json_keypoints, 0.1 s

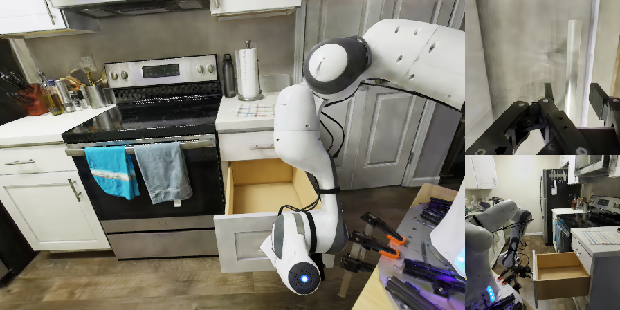R 417 123 -360, 56 -52 -64, -46 45 -77, 44. Camera 68 607 326, 69 -58 -44, -67 -74 -7
{"arm": {"points": [350.1, 185.3, -282.7, 431.9, 108.3, -335.6, 402.5, 136.8, -384.3]}}

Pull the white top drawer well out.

{"arm": {"points": [340.7, 193.7, -268.0, 423.0, 116.7, -320.4, 392.9, 145.1, -369.8]}}
